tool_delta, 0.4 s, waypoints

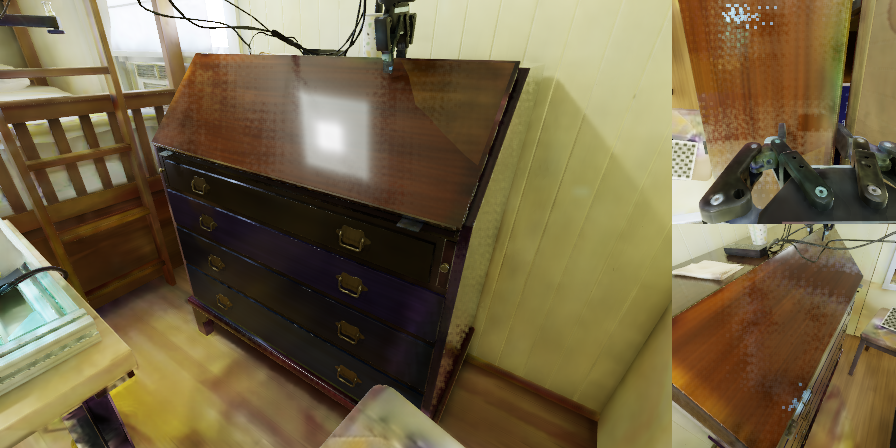R 128 35 789, 6 99 10, 57 -11 81, 56. Camera 285, 0 47 88, 100 -1 0

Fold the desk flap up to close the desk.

R499509496498500500501
